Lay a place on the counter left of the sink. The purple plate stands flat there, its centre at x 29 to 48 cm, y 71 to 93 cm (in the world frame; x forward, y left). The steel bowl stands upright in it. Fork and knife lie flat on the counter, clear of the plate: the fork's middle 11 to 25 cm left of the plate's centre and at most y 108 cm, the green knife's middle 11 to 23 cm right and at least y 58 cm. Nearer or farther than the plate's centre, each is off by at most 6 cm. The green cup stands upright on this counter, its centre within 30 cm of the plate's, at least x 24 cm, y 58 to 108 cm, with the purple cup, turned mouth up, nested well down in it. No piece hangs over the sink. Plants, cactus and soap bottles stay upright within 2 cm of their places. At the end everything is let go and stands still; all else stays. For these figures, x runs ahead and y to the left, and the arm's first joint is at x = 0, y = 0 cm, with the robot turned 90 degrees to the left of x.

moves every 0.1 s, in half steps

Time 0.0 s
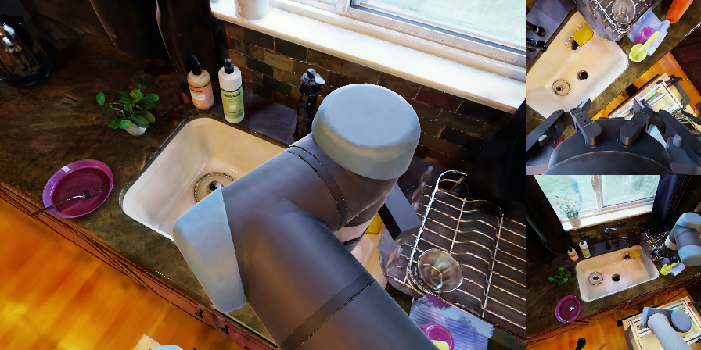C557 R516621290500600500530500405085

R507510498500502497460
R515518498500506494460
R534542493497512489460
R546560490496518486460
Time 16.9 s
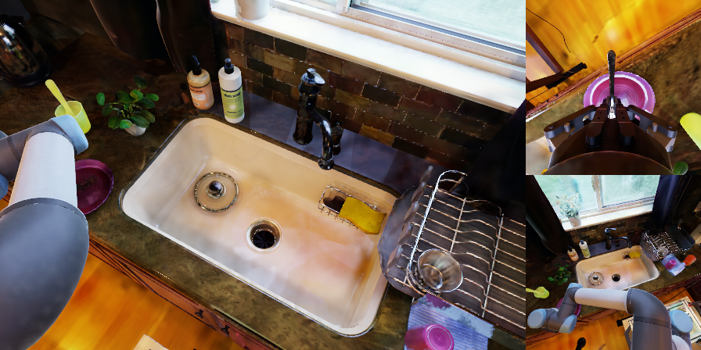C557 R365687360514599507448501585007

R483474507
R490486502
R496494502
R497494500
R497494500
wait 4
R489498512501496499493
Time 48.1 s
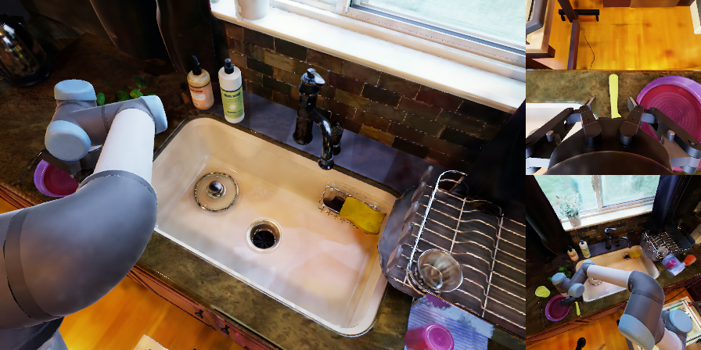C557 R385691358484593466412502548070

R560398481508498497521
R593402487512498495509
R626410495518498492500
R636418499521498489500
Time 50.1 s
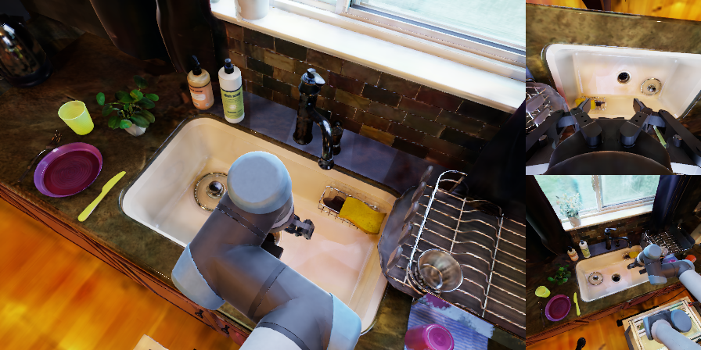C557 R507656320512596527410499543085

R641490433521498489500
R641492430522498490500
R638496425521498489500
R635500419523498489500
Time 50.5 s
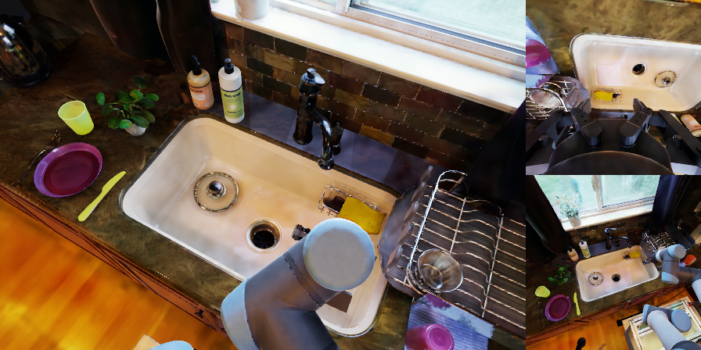C557 R532656307517590540409499542085

R627508410522498488500
R624512404523498489500
R616518398521498489500
R612522394521498489500
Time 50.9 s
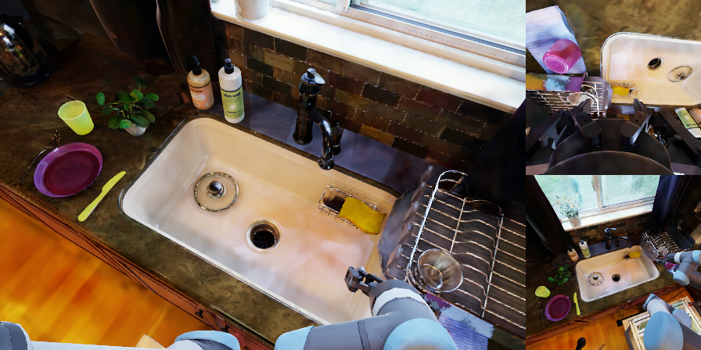C557 R555658290522582552408499540085

R605530390521498489500
R599532387521498489500
R583530402518498492500
R571526416515498492500
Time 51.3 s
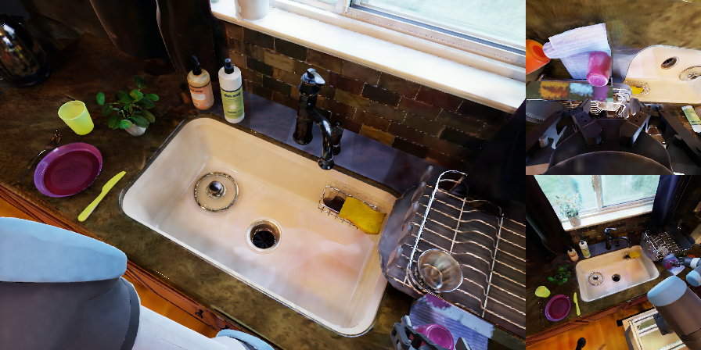C557 R572664271526574562408500539085

R547516445510498495500
R533510463507500495500
R513502485
R508500494
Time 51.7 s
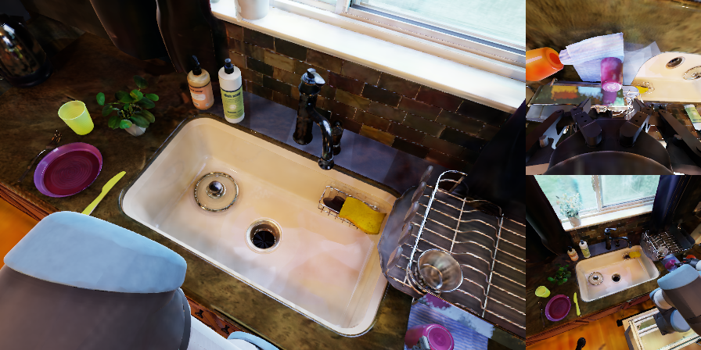C557 R577666264528571565408500539085

hold
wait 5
R503510503
R503522506
R506548514
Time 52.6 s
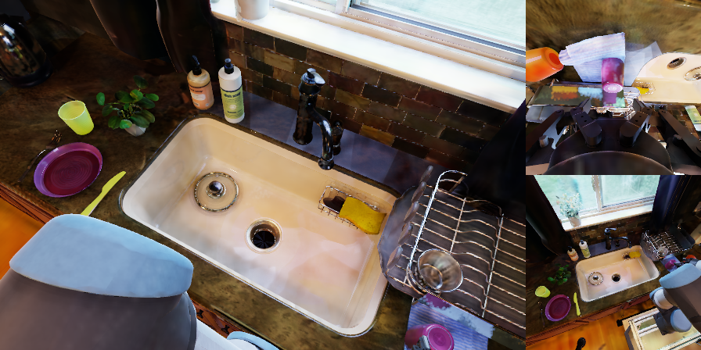C557 R578668265528571565408501539085

R507566519
R507576522
R505570521
R504558517
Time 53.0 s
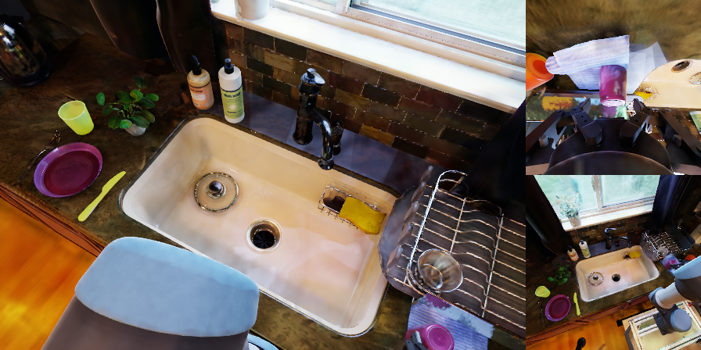C557 R580680269528571565408501539085

R502548515
R501536511
R501532511
R497520506
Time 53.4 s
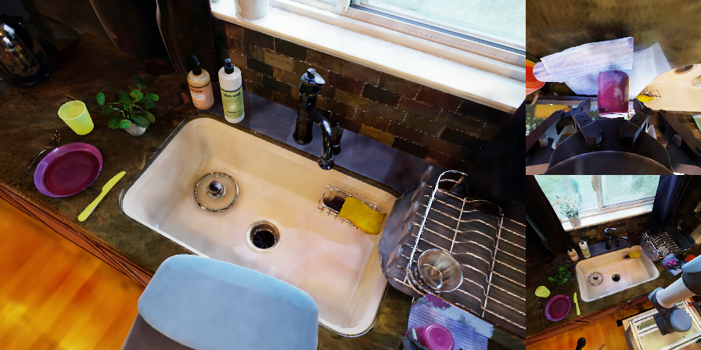C557 R581686271528571565408501539085

R497512503
R494504500
R497504500
R497502500
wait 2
R497502500499500501460
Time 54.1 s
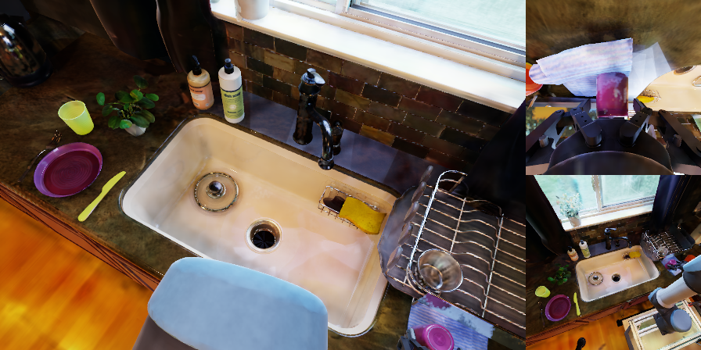C557 R580687271528571565408501539085

R499500501499500501460
R500500500500500500460
R503498500500500500473
R501500499500500500481
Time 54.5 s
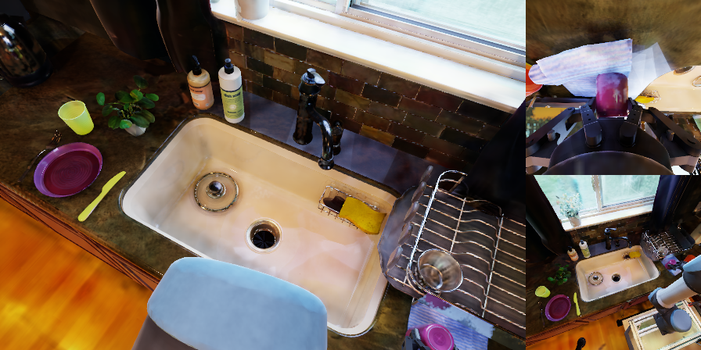C557 R580687271528571565408500539061

R500500500500500500481
R500488500500500500481
R500478500
R500452500
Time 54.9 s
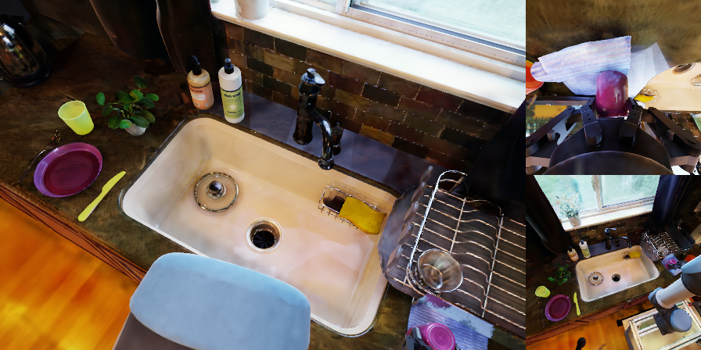C557 R580684271527571565408500539061

R499434499
R493420499
R489422498
R489442498
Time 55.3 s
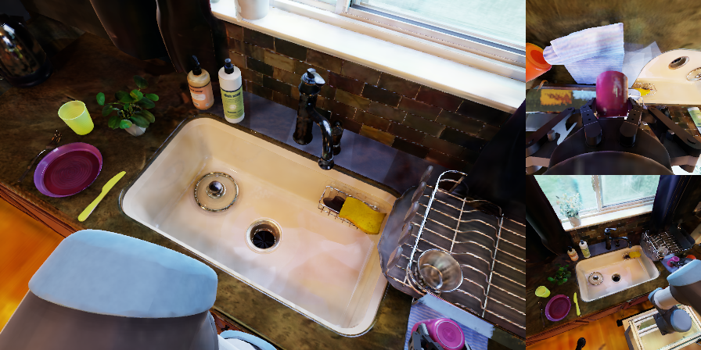C557 R578671271527571565408500539061

R493460496
R497484497
R501492499
hold
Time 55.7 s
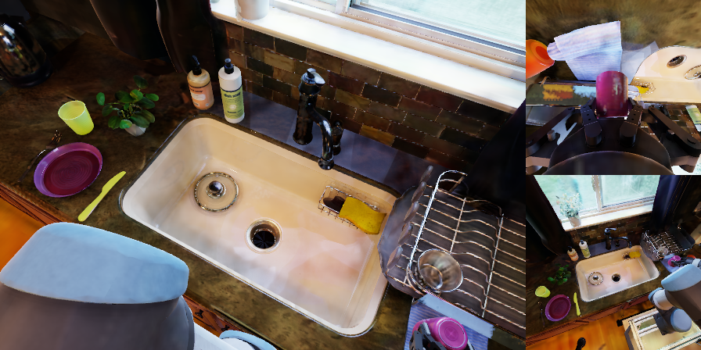C557 R577668271527571565408500539061

hold
hold
R492492509500502503490
R482486516499504507490
R458470538494512516490
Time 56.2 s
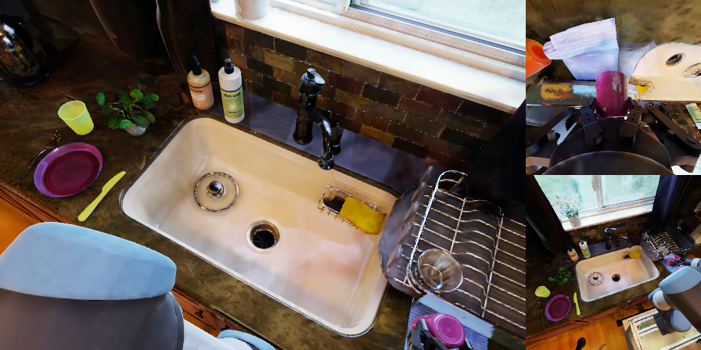C557 R575667273526572564409497541061

R440458551491516522490
R412446574488524532490
R395442583488526537490
R379450590487530542490
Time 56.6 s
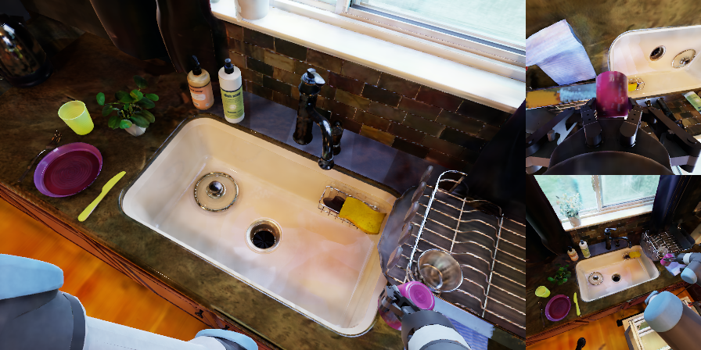C557 R560658286519581555418483554061

R373458587487530542490
R365476581484530542490
R361484577484530542490
R356500570485530540490
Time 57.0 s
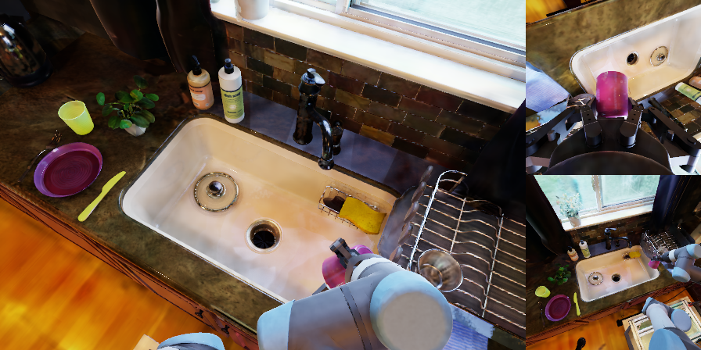C557 R535653300506590544436469570061

R355506569486530539490
R355512566486528539490
R355510566485528540490
R355512566485528540490
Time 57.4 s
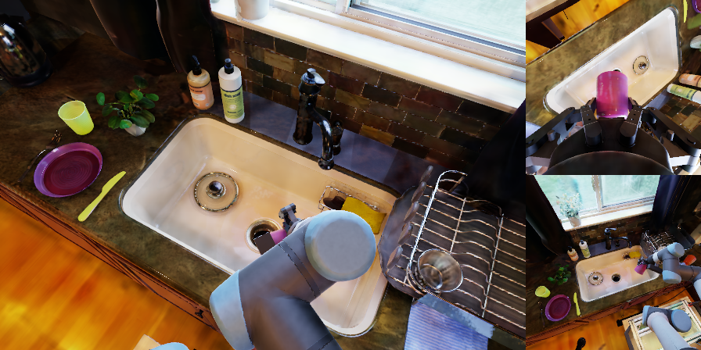C557 R509655312490593537459463583061

R353512564485530540490
R353514564485528540490
R353512567487528542490
R353514567487528542490
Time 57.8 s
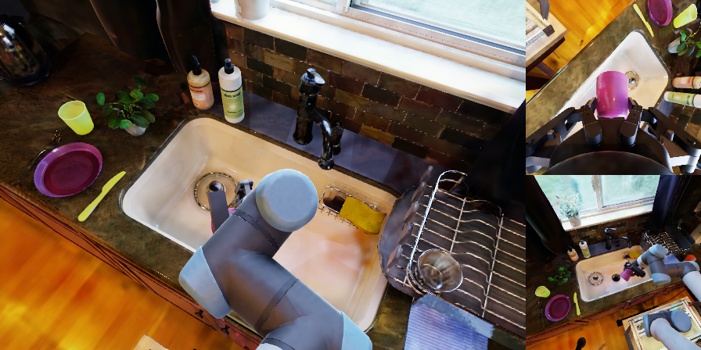C557 R482658324472591532484463592061

R353514564485530540490
R351522555485530540490
R350528548485530540490
R347540535487530542490
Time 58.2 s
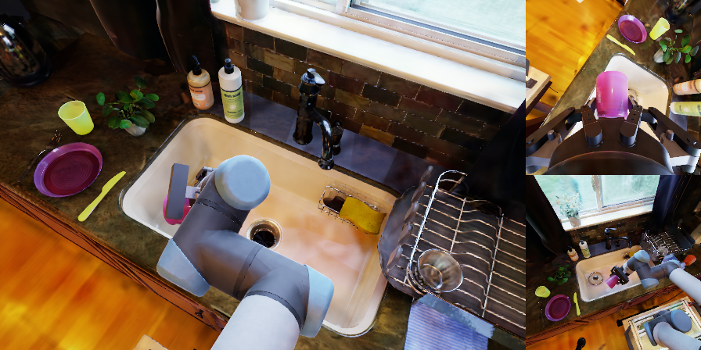C557 R455662334456584531511471595061

R347548526485530543490
R349560512485530543490
R351566504484528542490
R354570495485528540490
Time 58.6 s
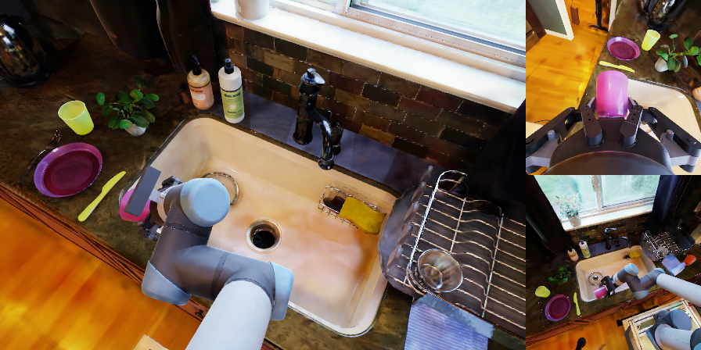C557 R428672337441573534534485593061

R357570492485528540490
R385574490488522532490
R416576492490516523490
R460572494493508510490
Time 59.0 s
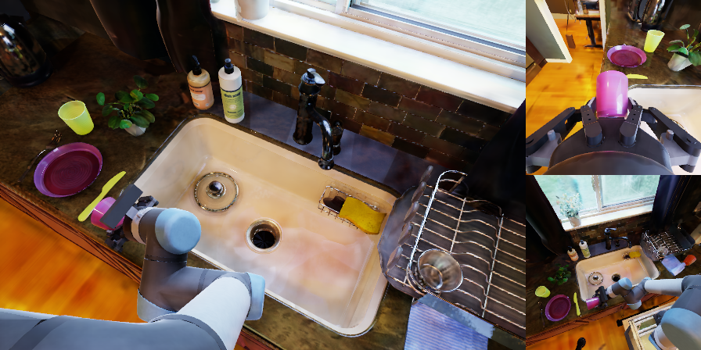C557 R409684336433564538548499588061

R483564495496504504490
R498546496
R498534496
R498518496
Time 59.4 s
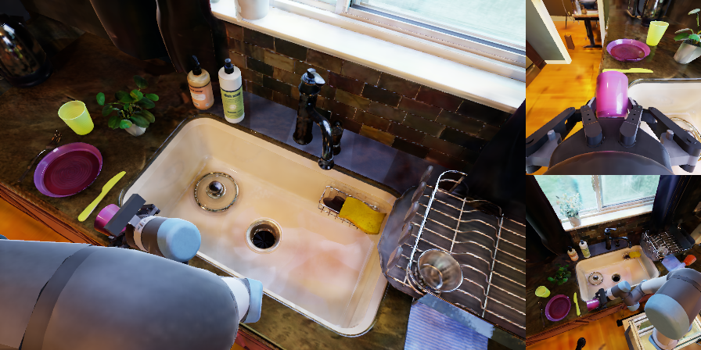C557 R408692336432563538549500587061

R498510496
R498504496
R498504496
R498504496
R500504497
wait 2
R501502499500500500524
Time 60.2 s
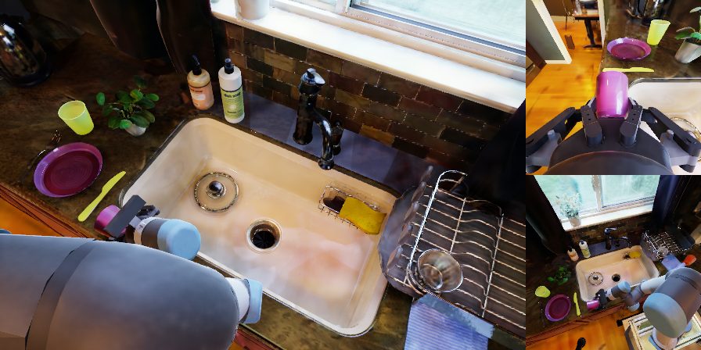C557 R408693336432563538549500587061

R501502499500500500524
R501502499500500500524
R500500500500500500516
hold
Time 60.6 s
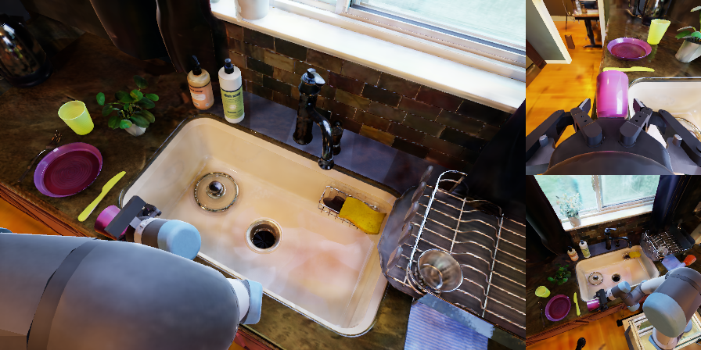C557 R408693336432563537549500587084

hold
R499500501497500494500
R499500501494500489500
R496500504486500474500
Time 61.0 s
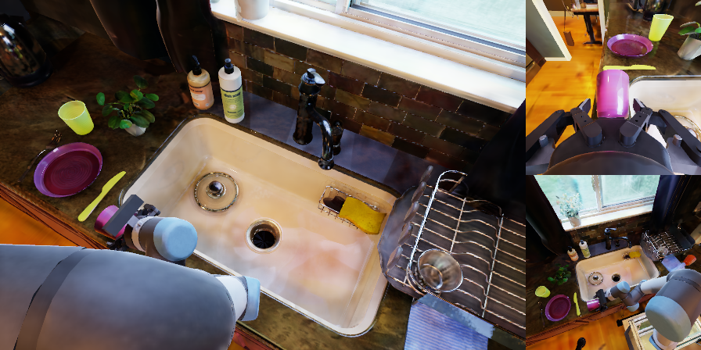C557 R408694336435568535549501587085

R493498507481500464500
R488496511470498444500
R486496509464498433500
R484494512459498420500
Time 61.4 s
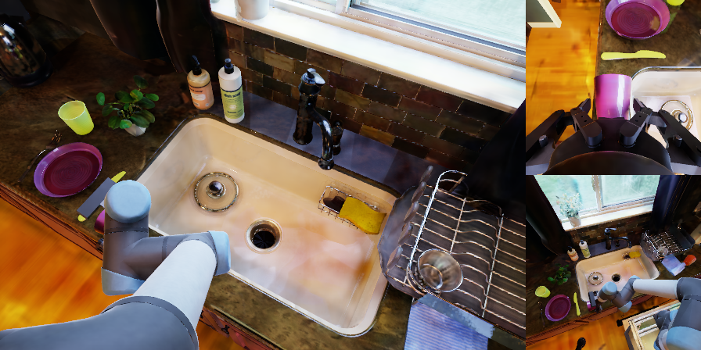C557 R406695336464591518548502588085

R484496512459500417500
R482494514456500415500
R482494511455500416500
R482492511456500420500
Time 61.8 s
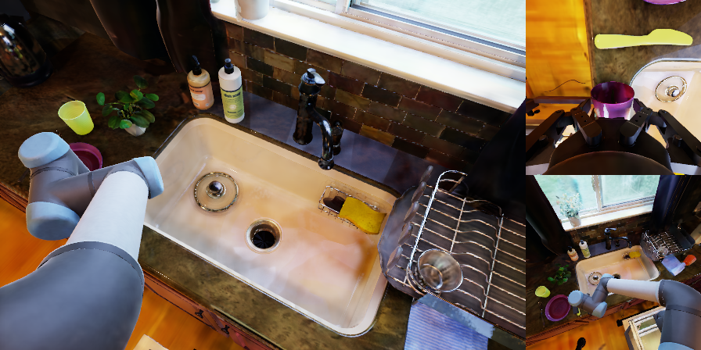C557 R403694338516598490549501587085

R485494511459498423500
R486494509467498438500
R489496509473500452500
R492498506486500471500
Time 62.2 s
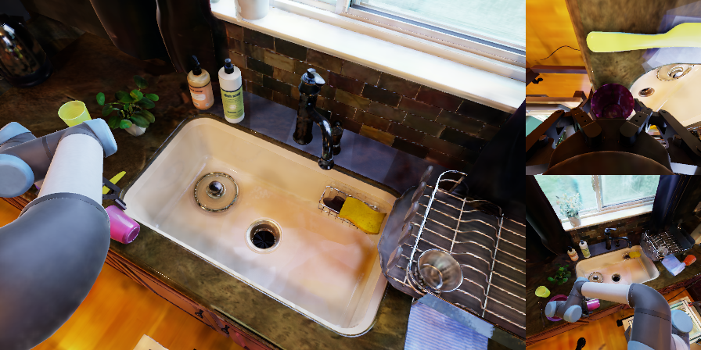C557 R402693339551581471548501587085

R493498505492500482500
R494498503498500493500
R496498504
R497500503
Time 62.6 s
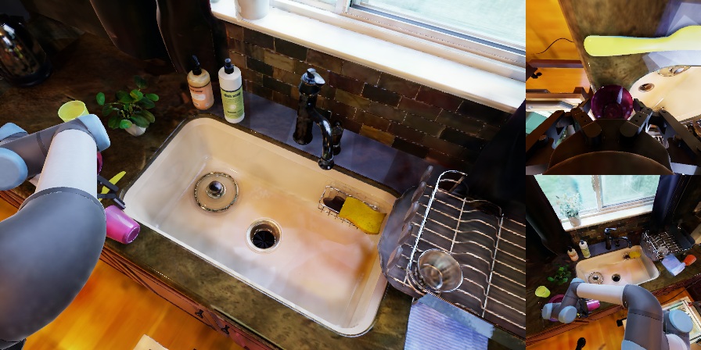C557 R401693339555577469549500587085

hold
hold
R499498501500500500467
R499498501500500500467
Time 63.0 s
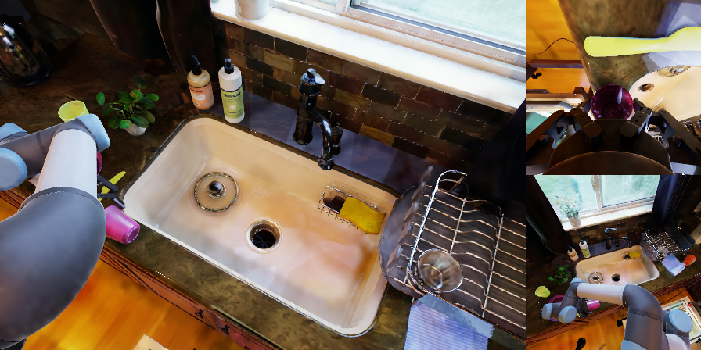C557 R401693340555577469549500587078

R499498501500500500468
R500500500500500500479
R500500500500500500479
R500500500500500500479
R500488500
R500474500
R496442504501500501490
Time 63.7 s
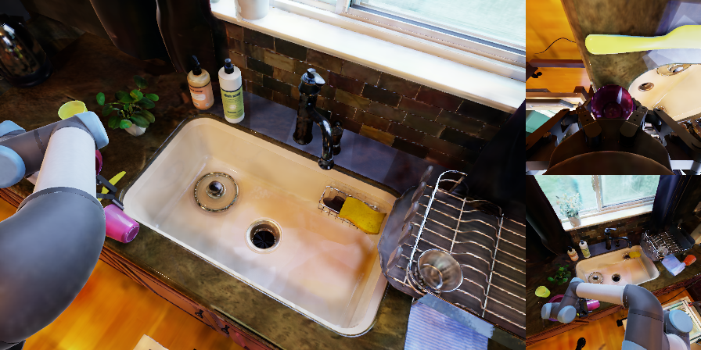C557 R401691340555577469549500587073

R492418509504502504490
R468404538519512512490
R448408564534520519490
R426420592545530527490
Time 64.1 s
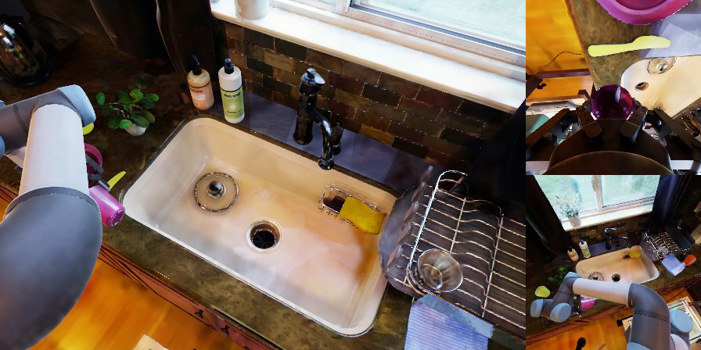C557 R395676347547585475556493583073

R417428601551532530490
R412434609554536533490
R412436609554536533490
R414436611554536535490
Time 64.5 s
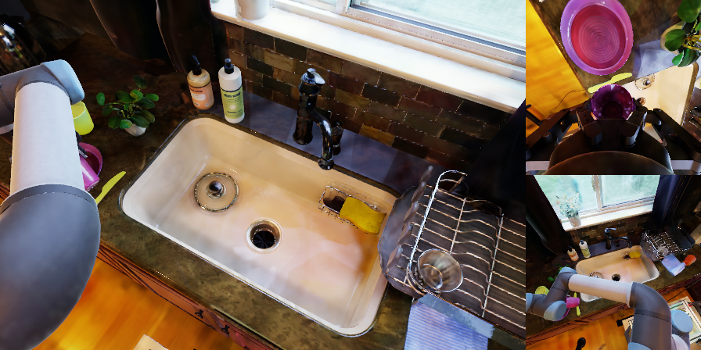C557 R379665367526597498575482564073

R415438612554534533490
R423448619556536534490
R427456626556536534490
R441472635557536535490
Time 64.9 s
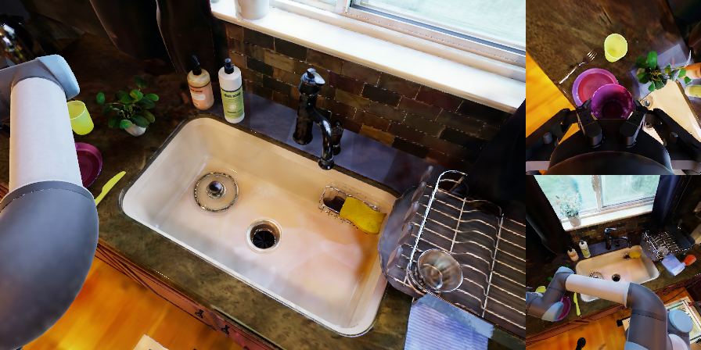C557 R365656389508595529590481538073

R449480640556536534490
R465496643554536533490
R474502643553534531490
R485506621544528526490
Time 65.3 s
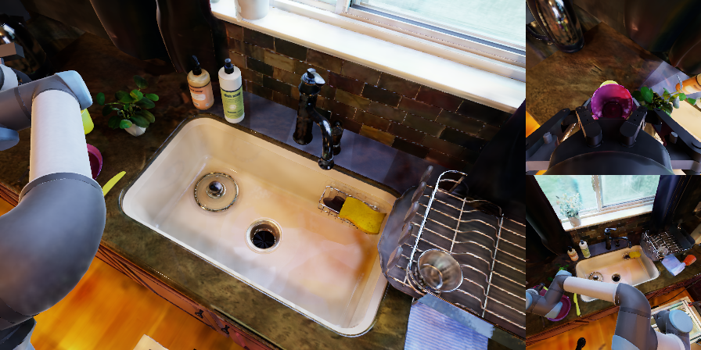C557 R358655414499581559599492513073

R488504603537524522490
R495502568522516514490
R498502547516512509490
R501500520506506503490
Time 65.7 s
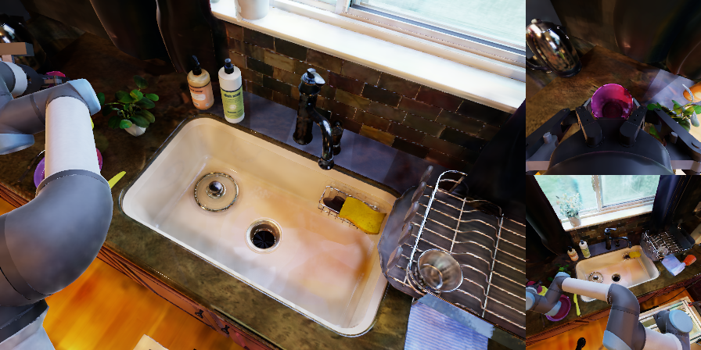C557 R356656426499572570600499502073

R502500510
hold
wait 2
R501512501
R501524501
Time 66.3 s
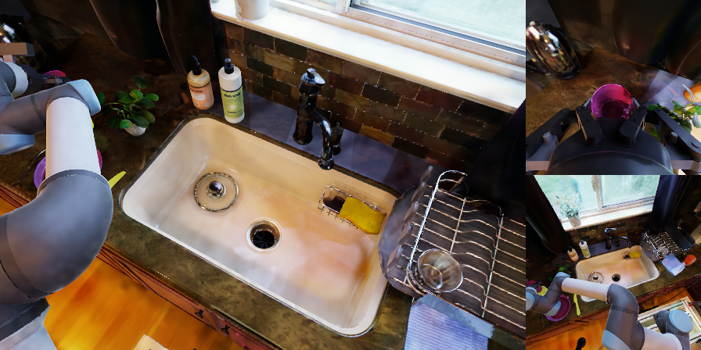C557 R356657426499571570600500502073

R501544501
R501554499
R501560499
R501560499
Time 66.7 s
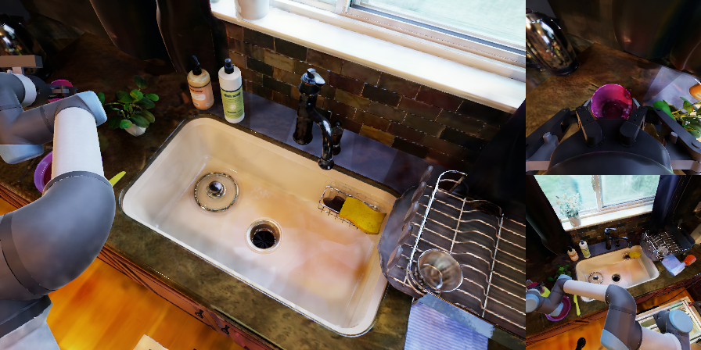C557 R356665426499571570600500502073

R501552499
R501544499
R501538499
R501538499
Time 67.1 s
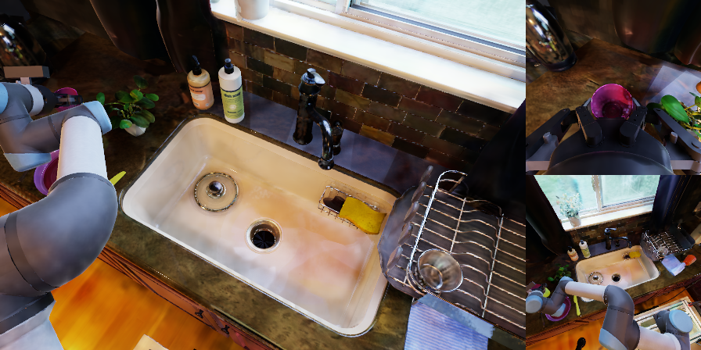C557 R356672426499571570600500502073

R501534499
R501530499
R501520499
R503514497
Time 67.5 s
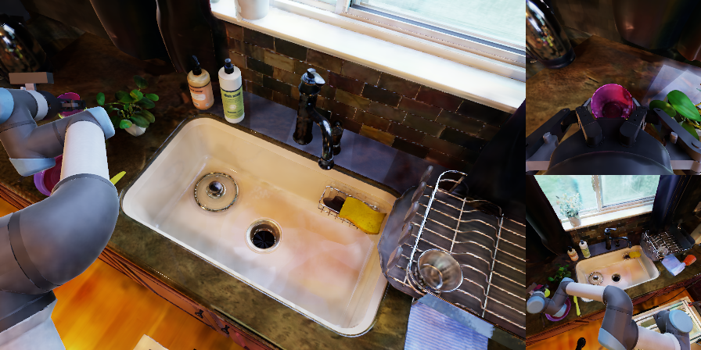C557 R356676426499571570600500502073

R501506499
R501506499
hold
hold
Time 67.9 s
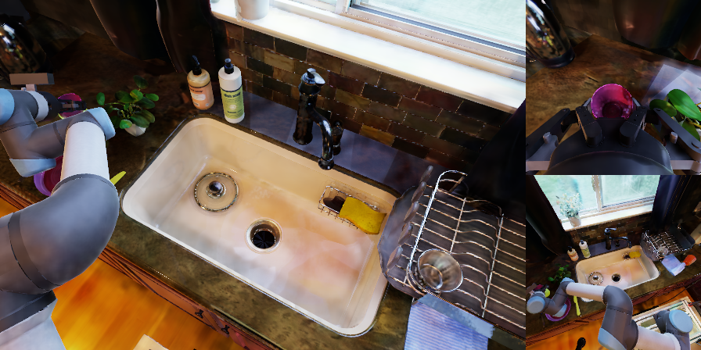C557 R356677426499571570600500501073

hold
hold
R501500499500500500514
R500500500500500500512
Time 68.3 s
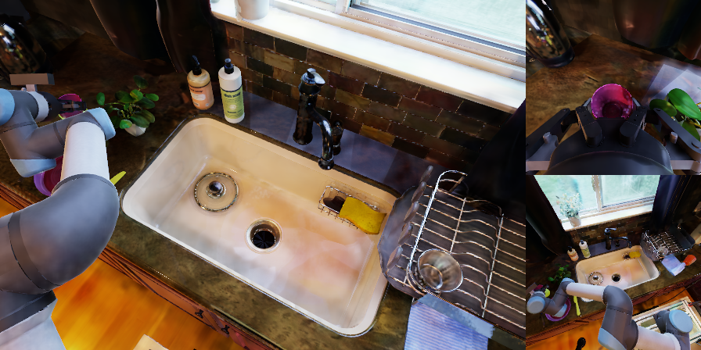C557 R356677426499571570600499501075

R500500500500500500512
R501496501501500501507
R501486493
R501474487
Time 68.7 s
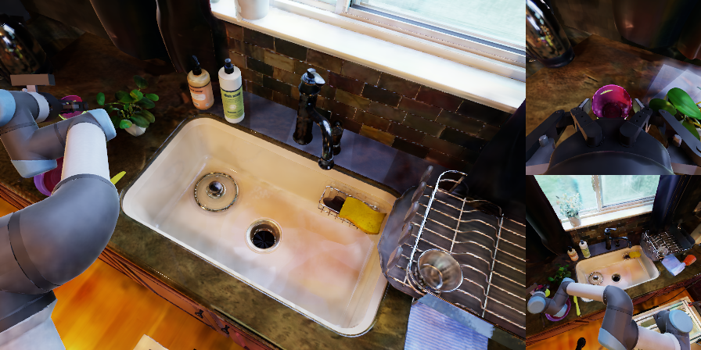C557 R357677426499571570600500501084

R500444470
R502424459
R522414428496498502500
R542420409493496502500
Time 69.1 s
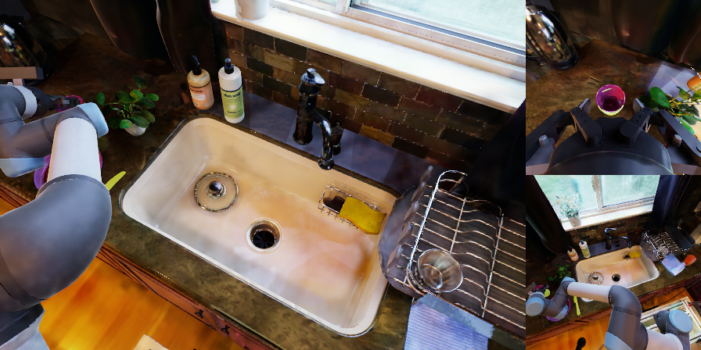C557 R359665417499572569600500502084

R568432386490494502500
R579440383489494503500
R591450380487494502500
R597452386486494504500
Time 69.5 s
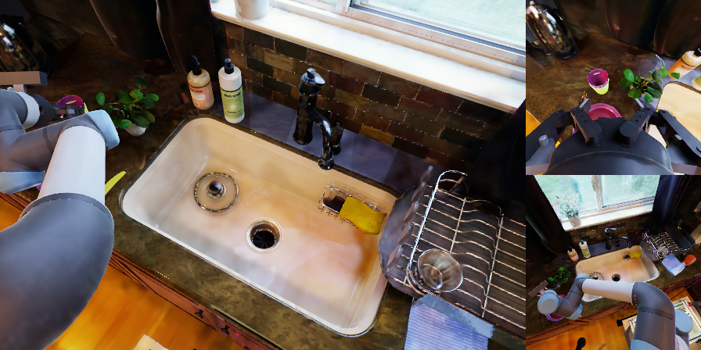C557 R374655396495577564600502505084

R609462394487494502500
R617466400486494504500
R626478411487494502500
R632482419486494504500
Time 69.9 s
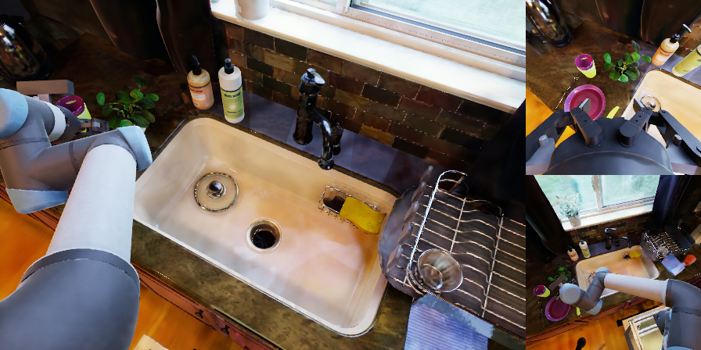C557 R395650378492582556600504509084

R638488425489494503500
R638488428488494505500
R638490428487492502500
R639492429486492504500
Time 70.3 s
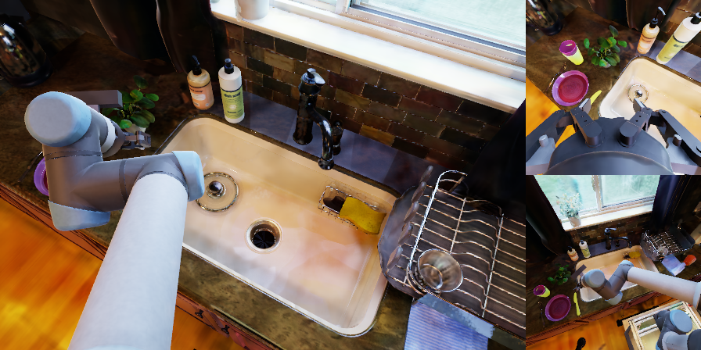C557 R420649365488586549599507512084

R639492429487494502500
R639492429489494503500
R639492429487494502500
R639492429487494502500
